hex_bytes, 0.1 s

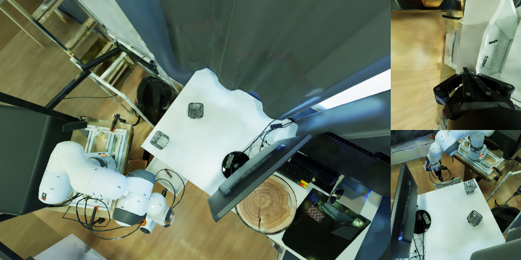R -220 1338 -247, 22 82 53, 32 -57 76, 0. Camera 1143, 0 99 16, 100 0 0

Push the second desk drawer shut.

7E58838667C37FB809FEC
